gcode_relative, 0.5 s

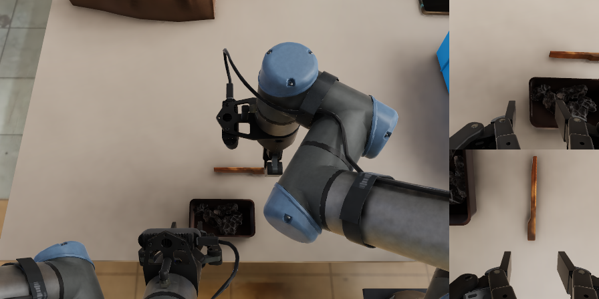R 322 -85 86, 0 0 -100, 100 0 0, 48. L 173 72 99, 71 -4 -71, 1 -100 6, 42. Camera 1 -1 854, 40 1 -92, 0 -100 0

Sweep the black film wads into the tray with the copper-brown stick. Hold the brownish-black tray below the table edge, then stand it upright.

T1 G91 G1 X0.3 Y-5.9 Z21.0 A-0.2 B0.1 C0.0 S59.6
T2 G91 G1 X-19.8 Y0.1 Z15.9 A-0.3 B-0.1 C0.0 S59.8
